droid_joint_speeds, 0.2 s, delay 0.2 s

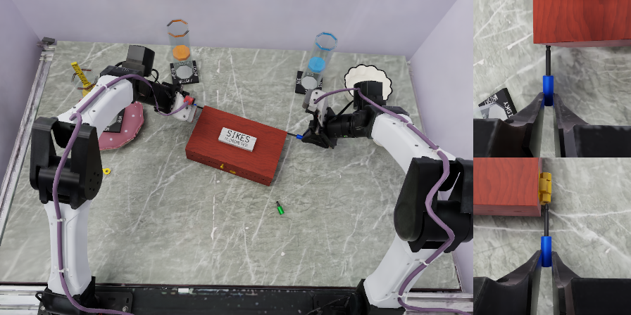R joints 0 116 78 -33 -47 -65, 425 -205 54, 24 74 -63, 95 -30 2, 10. L joints -10 135 107 -38 44 100, 522 118 42, 16 -74 -65, -82 27 -51, 10. Camera 11 12 851, 40 -4 -92, 1 -100 5

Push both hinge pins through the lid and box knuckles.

[0.00, 0.01, 0.00, 0.01, 0.00, 0.00, 1.00, 0.00, 0.00, 0.00, 0.01, 0.00, -0.01, 1.00]
